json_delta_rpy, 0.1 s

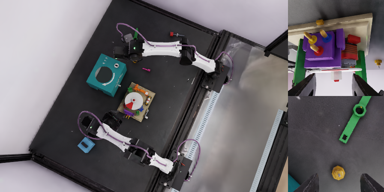R 481 -184 129, 30 -39 -87, -69 -71 9, 40. L 382 167 94, -20 -68 -70, 96 -28 1, 36. Camera 192 275 1369, 9 -20 -98, -90 -43 0

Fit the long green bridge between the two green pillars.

{"right": {"position": {"x": 3.6, "y": -7.4, "z": -1.3}, "rotation": {"roll": -0.4, "pitch": -1.8, "yaw": -2.7}, "grip": 0.47}}
